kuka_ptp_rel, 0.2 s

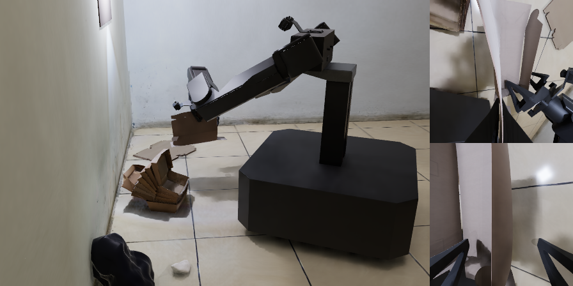R joints -46 33 67 -63 -88 8 60, 477 -157 216, -2 54 -84, 38 -77 -51, 95. L joints 59 -4 -58 74 134 89 -13, 474 -45 332, 5 -30 -95, 54 -79 28, 1. Camera -285 1665 903, 35 -87 -34, -93 -37 0

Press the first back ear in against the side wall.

R: PTP_REL {A1 -0.02, A2 0.08, A3 0.02, A4 -0.09, A5 -0.04, A6 -0.02, A7 0.01}
R: GRIP(96.4)
L: GRIP(0.4)
